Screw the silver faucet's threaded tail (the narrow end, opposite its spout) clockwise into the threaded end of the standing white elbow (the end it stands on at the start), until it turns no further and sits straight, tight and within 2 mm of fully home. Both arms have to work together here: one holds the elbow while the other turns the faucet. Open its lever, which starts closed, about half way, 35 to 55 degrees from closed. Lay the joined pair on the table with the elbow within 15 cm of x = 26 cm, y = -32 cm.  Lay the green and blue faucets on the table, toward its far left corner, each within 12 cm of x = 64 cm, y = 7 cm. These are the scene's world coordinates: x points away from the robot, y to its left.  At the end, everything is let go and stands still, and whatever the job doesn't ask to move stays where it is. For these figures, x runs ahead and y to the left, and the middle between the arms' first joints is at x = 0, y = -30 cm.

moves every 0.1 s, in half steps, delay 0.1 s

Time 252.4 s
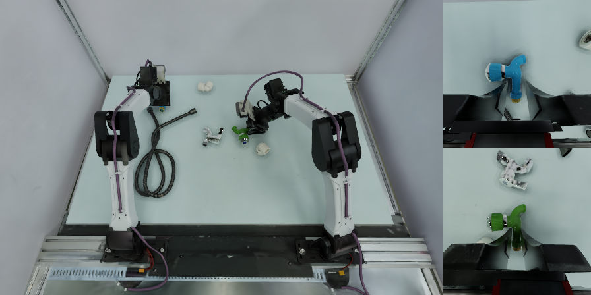C559 R520706392429570504492487599021 L432710436503573569600499497042

R500512500
hold
R500492504
R501492503
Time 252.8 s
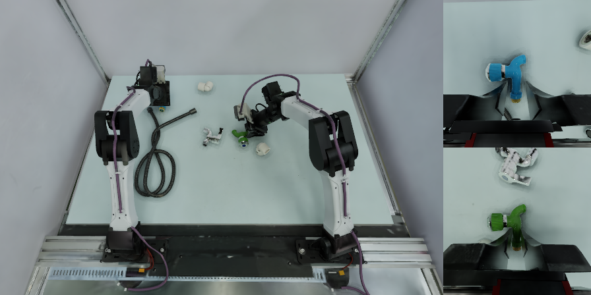C559 R520710391431572503492488599021 L432710436503573569600499497042

R500492500
R500494500
R500494500
R500494500
R500494500
R500494500
R500494500
R500494500
R500494500
R500494500
R500494500
R500494500
R500494500
R500494500
R500494500500500500521
R500494500500500500521
R500496500500500500520
R500496500
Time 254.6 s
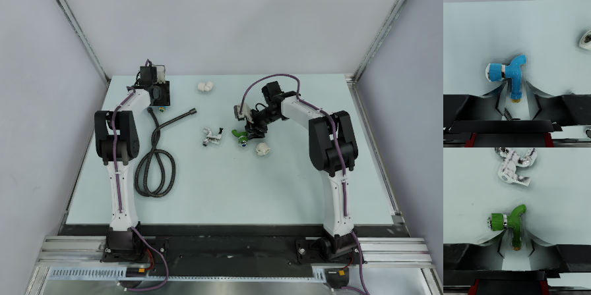C559 R520709391431572503492488599040 L432709436503573569600499497042

hold
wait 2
R510474499 L499474490
R519448499 L500446479
R529424497501504498500 L510422469500504500500
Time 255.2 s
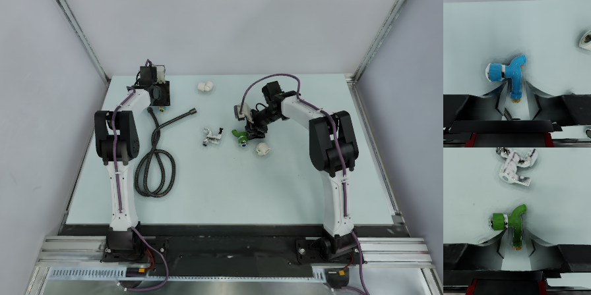C559 R521709390431572502492489599041 L432709436503573569600499497042

R531406497503508499500 L519406458500508500500
R540412485503520495500 L538422450498520499500
R547426473499532493500 L561454442494530499500
R549450461493544487500 L583490436489540499500
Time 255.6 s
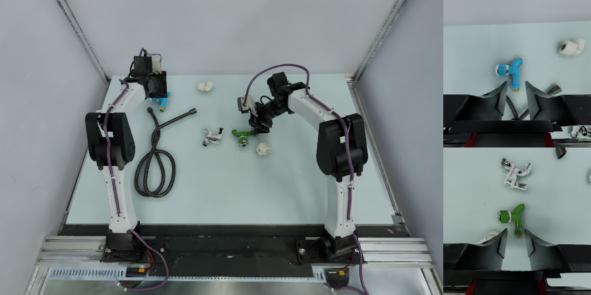C559 R523695388431572506496488599041 L433692434504568573600499495042

R552472455491552484500 L593512434487546500500
R551484464492556482500 L593512434488548500500
R553490470493558480500 L591500438492548498500
R549490472493560480500 L587490441495548497500
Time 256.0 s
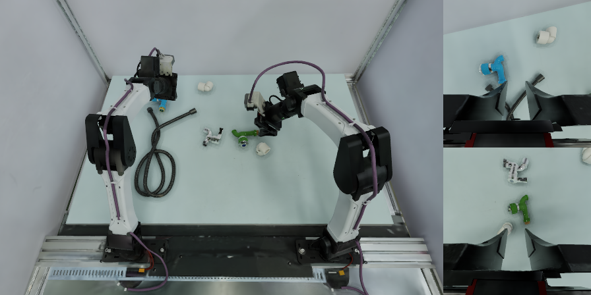C559 R530686379437576517517491598041 L446690427518569570597499476042

R548488471494558481500 L589486441496548498500
R544492465494558481500 L592490441496548498500
R545494463494558481500 L594500437494550499500
R548498462494560481500 L593508434494550499500
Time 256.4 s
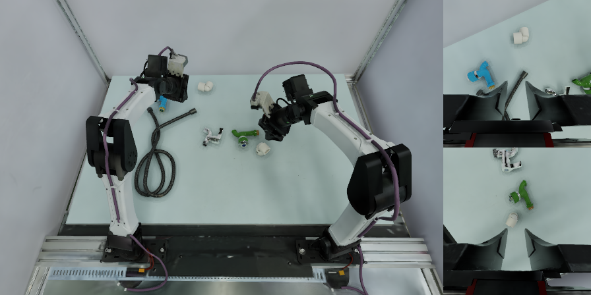C559 R537681372448580529540493591041 L459684422533566567590499456042

R549502461493560480500 L590514435494550499500
R553508456491560479500 L588516434494550499500
R555510453489560478500 L590516435494550499500
R557512449489560478500 L591520433494550499500
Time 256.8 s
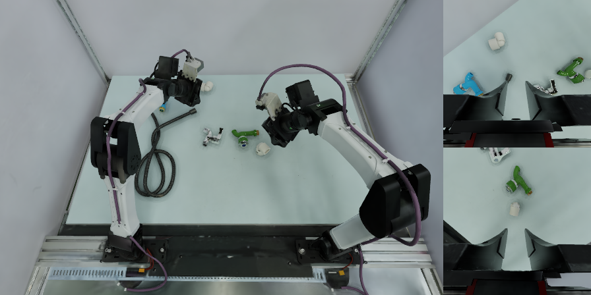C559 R542677365461584539561492578041 L473683417547566559578499438042

R558512448490560476500 L591522433495550497500
R547516464493546480500 L588528434495552497500
R533518482495532484500 L587534436495552497500
R523522499496520486500 L586544435494550499500
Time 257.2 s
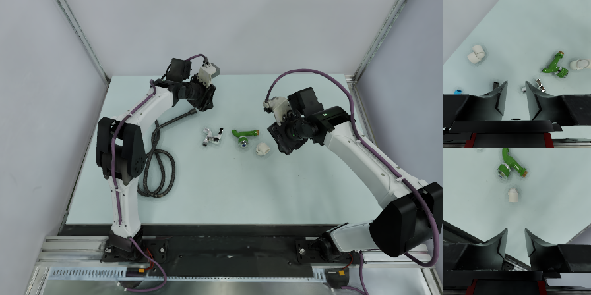C559 R548675357475587543577490563041 L486683410560564549563500422042

R516526504495512488500 L586552438493550501500
R512524507497508489500 L588562439491550500500
R510524508497506489500 L587572441490550501500
R507522508499504490500 L561566456488538500500
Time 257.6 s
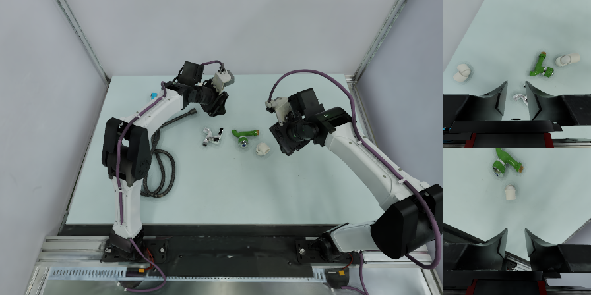C559 R550676356479587544580489559041 L499683404570562537545503411042

R503520506497502494500 L553562456488534500500
R501512507 L550552459490532501500
R499504506 L551548462491532500500
R499498506 L536548467490526501500
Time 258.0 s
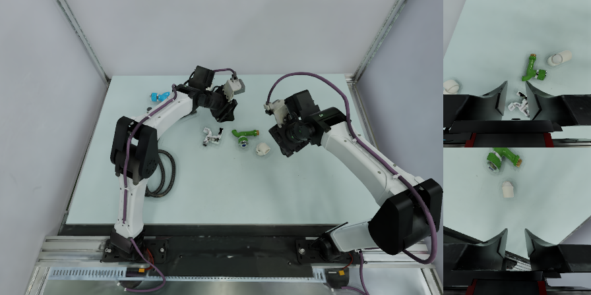C559 R550679356484589542580487558041 L508687400574561527532503405042

R497494505 L534552464487524502500
R497496505 L528552465486522501500
R498496504 L529550468486520501500
R499496502 L526550469486518501500
